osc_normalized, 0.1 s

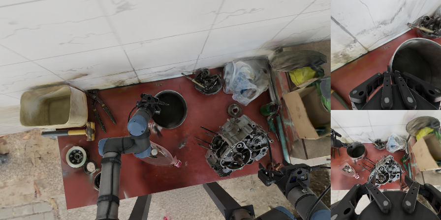R 372 -364 419, 47 1 -88, -1 -100 -1, 88. L 722 62 107, 39 -22 -89, -50 -87 0, 8. Camera 564 18 1343, 9 -2 -100, -18 -98 0

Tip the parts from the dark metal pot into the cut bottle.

[0.000, 0.000, 0.000, 0.000, 0.000, 0.000, -1.00, 0.000, 0.000, 0.000, 0.000, 0.000, 0.000, 1.00]
